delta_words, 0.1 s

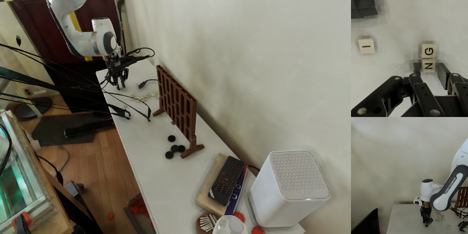R -325 552 834, 1 100 0, -68 0 -73, 32. Camera 568, -2 69 72, 100 3 0

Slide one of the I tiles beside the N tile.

R right 2 up 18 away 2 tipleft 1 open 1
